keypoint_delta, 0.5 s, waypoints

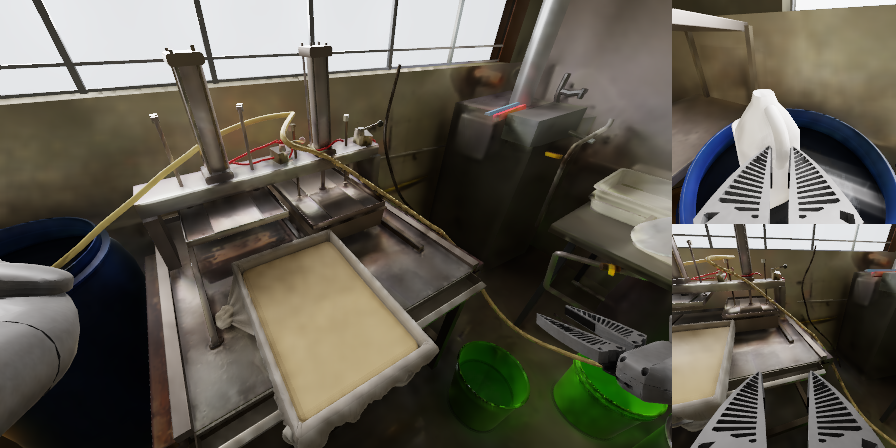R 419 444 308, -24 43 87, 97 0 26, 59. L -916 442 489, -71 42 56, 62 0 79, 22. Base. Camera 712, 0 59 81, 100 0 0

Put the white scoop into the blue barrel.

R500500500496500499504500501 L500530501487500482514500517
